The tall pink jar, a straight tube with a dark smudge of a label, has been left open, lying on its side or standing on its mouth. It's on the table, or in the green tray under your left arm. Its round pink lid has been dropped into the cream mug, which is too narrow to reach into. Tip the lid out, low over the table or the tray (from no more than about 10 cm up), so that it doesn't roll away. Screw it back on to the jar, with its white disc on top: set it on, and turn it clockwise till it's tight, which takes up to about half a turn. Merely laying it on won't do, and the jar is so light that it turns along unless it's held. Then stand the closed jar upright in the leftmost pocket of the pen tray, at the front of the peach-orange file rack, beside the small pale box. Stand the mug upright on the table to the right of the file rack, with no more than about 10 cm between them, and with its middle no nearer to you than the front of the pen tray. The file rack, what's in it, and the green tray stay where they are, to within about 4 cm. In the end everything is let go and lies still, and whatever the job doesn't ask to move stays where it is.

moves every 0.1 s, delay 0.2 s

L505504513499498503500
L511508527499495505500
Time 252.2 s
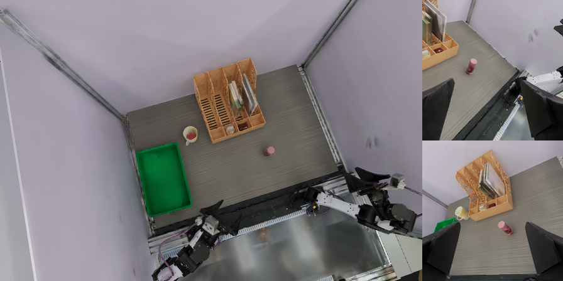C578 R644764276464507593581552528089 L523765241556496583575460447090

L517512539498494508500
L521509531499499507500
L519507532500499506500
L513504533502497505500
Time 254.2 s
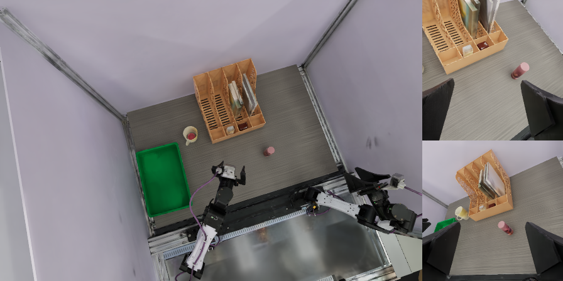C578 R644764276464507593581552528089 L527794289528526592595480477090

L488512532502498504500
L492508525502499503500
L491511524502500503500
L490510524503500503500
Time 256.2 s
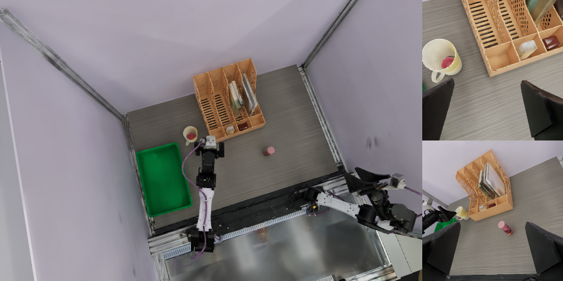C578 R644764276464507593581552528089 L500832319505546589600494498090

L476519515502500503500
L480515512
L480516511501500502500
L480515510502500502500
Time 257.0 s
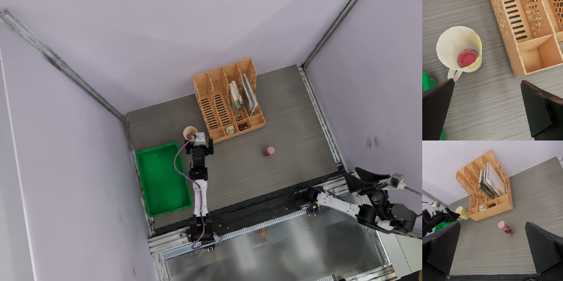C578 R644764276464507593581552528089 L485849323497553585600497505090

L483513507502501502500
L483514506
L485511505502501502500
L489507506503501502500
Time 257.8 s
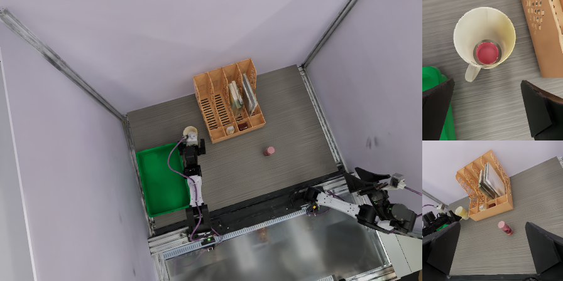C578 R644764276464507593581552528089 L476860324494556582600499508090

L494500505503502501500
L493502505503501501500
L494503504
L497500505503502501500
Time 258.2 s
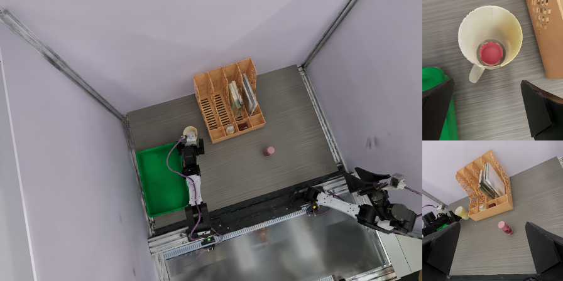C578 R644764276464507593581552528089 L474861324493557582600499509090

L499497505503502501500
L500495506503502501500
L500494506503503501500
L500494506503503501500
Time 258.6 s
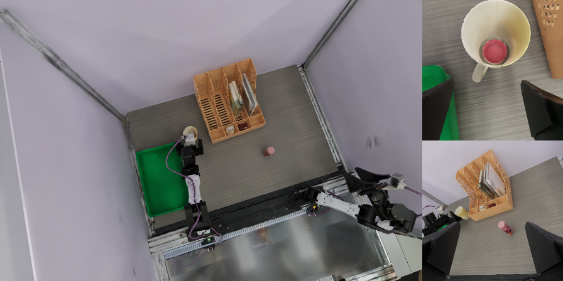C578 R644764276464507593581552528089 L473863323493557582600499509090

L500494506503502501500
L500493506503502501500
L500493505503501501500
L500494504
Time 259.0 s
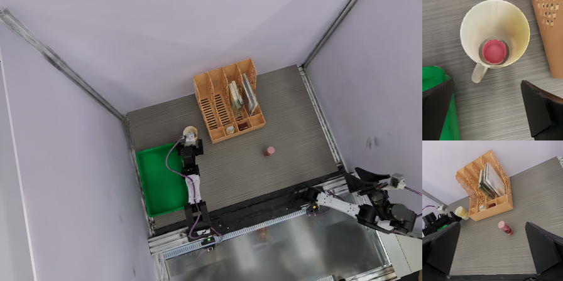C578 R644764276464507593581552528089 L474863324493557582600500508090

L499495503
L500496502
L500497501
L500498501
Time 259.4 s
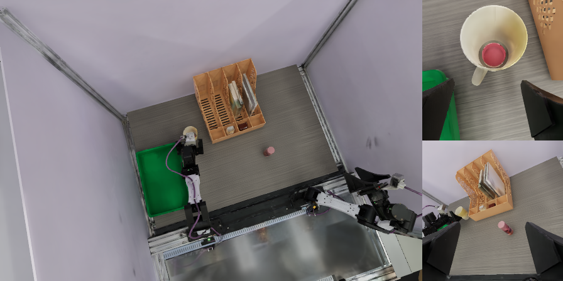C578 R644764276464507593581552528089 L474862325494555583600500507090

L500497501
L499497501
L499498501
L500498501
L500498501
L500498501
L500498501
L500498501
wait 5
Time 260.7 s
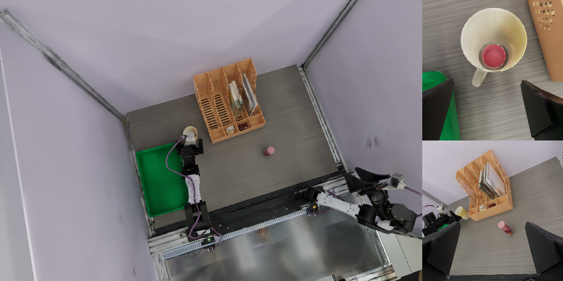C578 R644764276464507593581552528089 L474861325494555583600500507090

L503504510499498500500
L506508519498496500500
L505510518498496500500
L505517516497497499500
L502520512496497498500
L498517514497497499500
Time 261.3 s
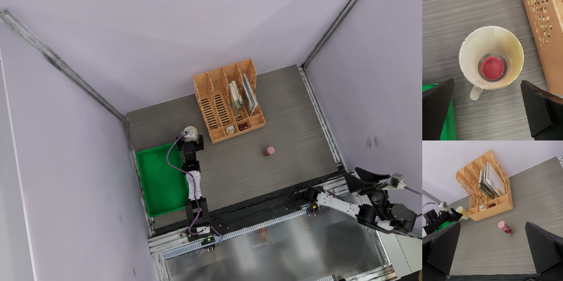C578 R644764276464507593581552528089 L475862331492554584600501508090

L499514514
L501512509
L502511507
L503510507
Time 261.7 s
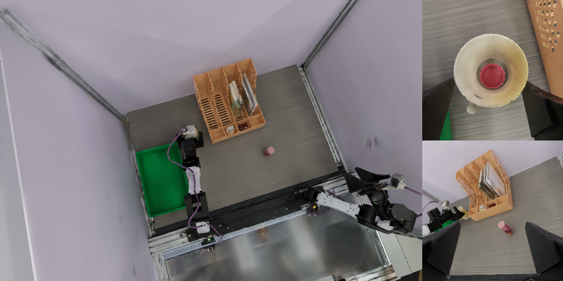C578 R644764276464507593581552528089 L473865336491555583599501510090

L503511507
L503511508
L503511507
L503510505
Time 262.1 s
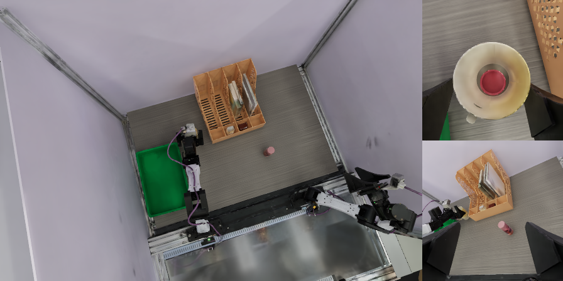C578 R644764276464507593581552528089 L473866338491555583599501510090

L504509502
L504509500
L504508499
L505508499
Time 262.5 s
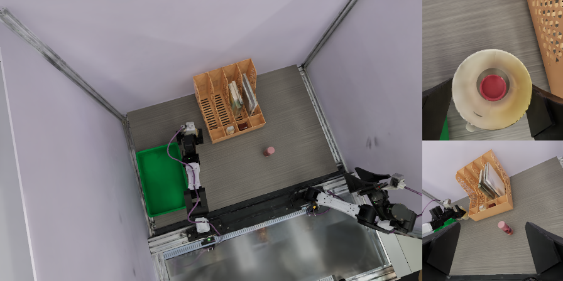C578 R644764276464507593581552528089 L473866339491555583599501510090

L504508499
L503505499
L500503499
L499501499
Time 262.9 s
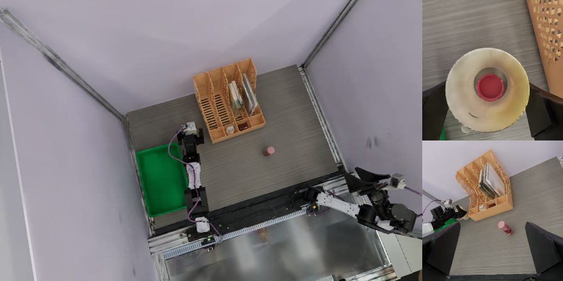C578 R644764276464507593581552528089 L474868339491556582599501511090

hold
hold
L500501499500500500460
L500500499500500500460
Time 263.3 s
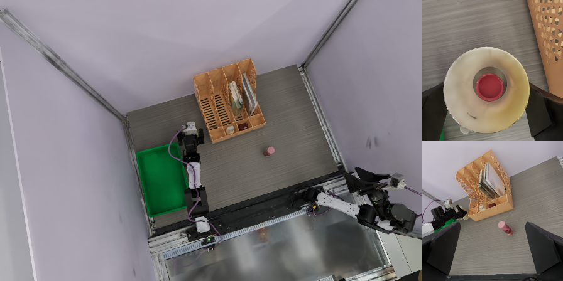C578 R644764276464507593581552528089 L474868339491556582599500511090

L499500499500500500460
L500500499500500500460
L500500499500500500460
L500500499500500500460
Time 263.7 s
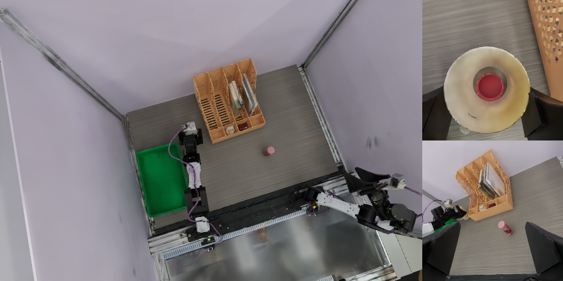C578 R644764276464507593581552528089 L474868339491556582599500511076

L502486496500502500490
L504471492500503500490
L515472483498511500490
L526473474498519501490
L535475470500526501490
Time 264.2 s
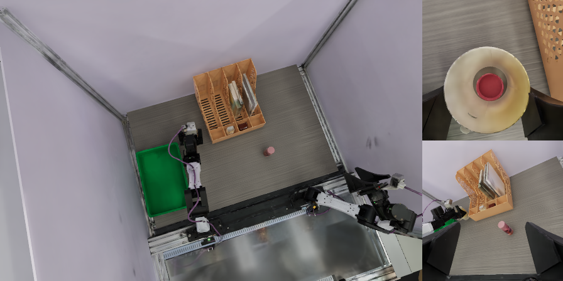C578 R644764276464507593581552528089 L475868337491559580599500511076

L541484465500530501490
L535493471500524501490
L536496471500525500490
L538496469501527500490
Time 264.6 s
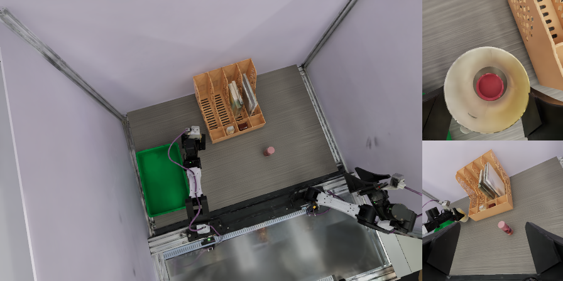C578 R644764276464507593581552528089 L482863329507560580600500491076

L533494473502524500490
L535490470504525500490
L538489468505527499490
L534491470504524499490
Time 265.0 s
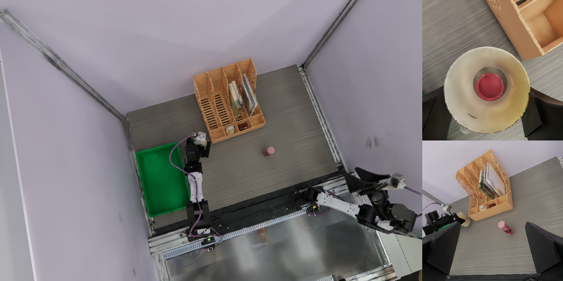C578 R644764276464507593581552528089 L489864322522562576596499473076

L536492467505525498490
L535492468505525498490
L534495467505524498490
L531499472505520498490
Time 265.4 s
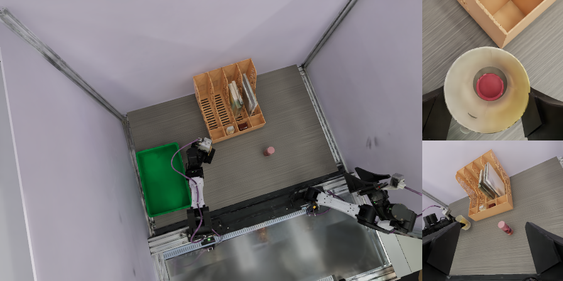C578 R644764276464507593581552528089 L497863313536560571590499456076

L526503477505516498490
L522507480504512498490
L518505486505510498490
L515499491506508498490
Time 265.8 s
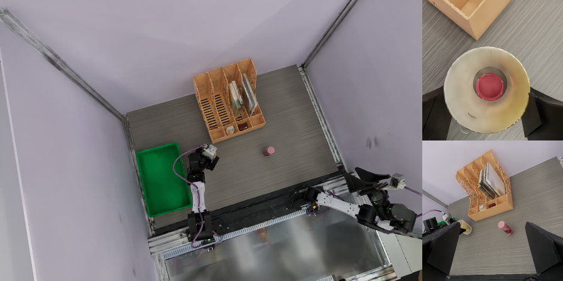C578 R644764276464507593581552528089 L502866306545560566584497445076

L513496495507507499490
L512497496507507499490
L511500496506506499490
L510503495505506499490
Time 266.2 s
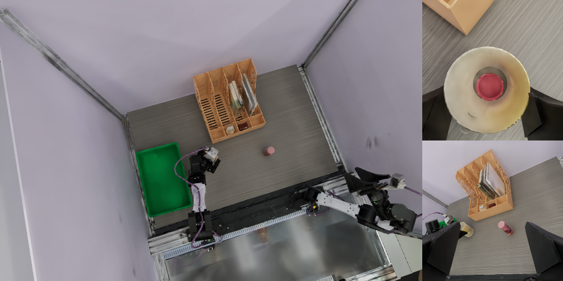C578 R644764276464507593581552528089 L504868304547559566582498443076

L510504494504506499490
L509504494503506498490
L509504493502505498490
L509504493501505498490
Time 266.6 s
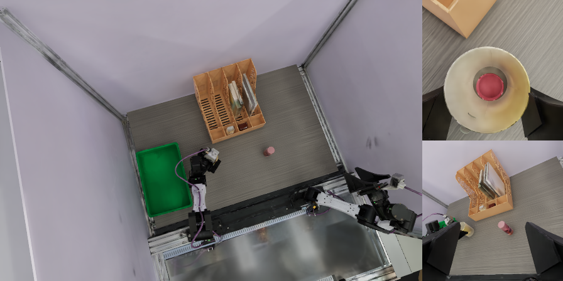C578 R644764276464507593581552528089 L504868305547557567582500443076

L509504493501505498490
L509504493500505498490
L509504493500505498490
L508503493500505499490
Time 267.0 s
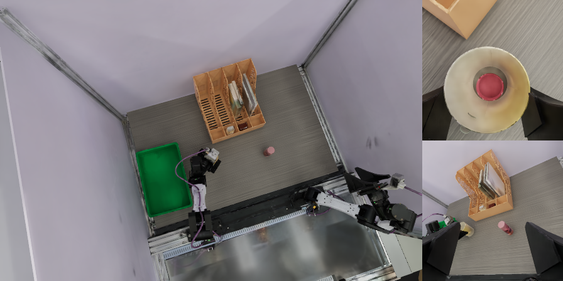C578 R644764276464507593581552528089 L505868305548556568582500442076

L507503493500504499490
L505504494
L503503494
L502504495
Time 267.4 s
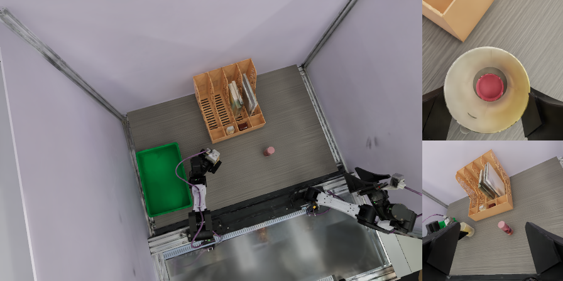C578 R644764276464507593581552528089 L506868305551554567580501439076

L501504495497500500490
L500504495497499500490
L500504496497499500490
L499504496497499500490
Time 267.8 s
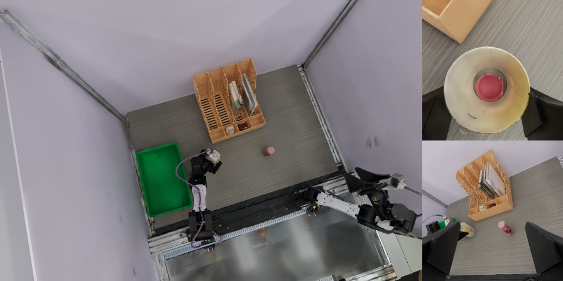C578 R644764276464507593581552528089 L507868304552554567579501438076

L499503497
L498503497
L498503498
L498503498
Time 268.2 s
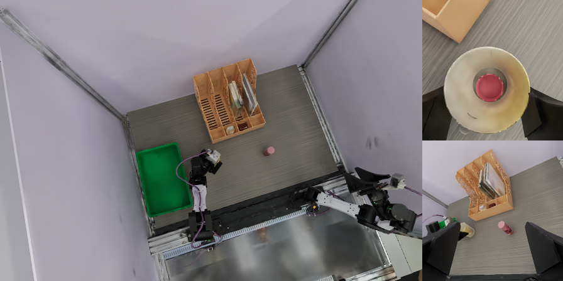C578 R644764276464507593581552528089 L507868304552554566579500438076

L498503499
L498503499
L498503499
L498503499
L498503499
L498502499
L498502500
L498502500
L498502500
L498502500
L498502500
L498501500
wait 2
L499501500499499500515
L500501500499499500515
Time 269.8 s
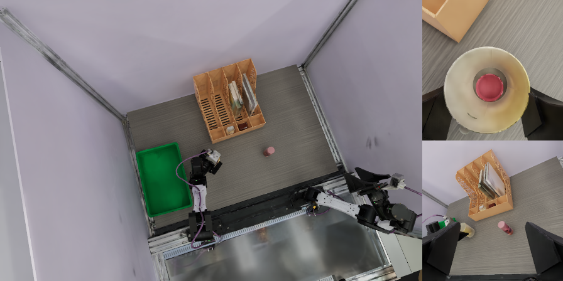C578 R644764276464507593581552528089 L507868304552554566579500438076

L500501500499500500515
L501492508505501500500
L500485513509501500500
L501484514510501500500
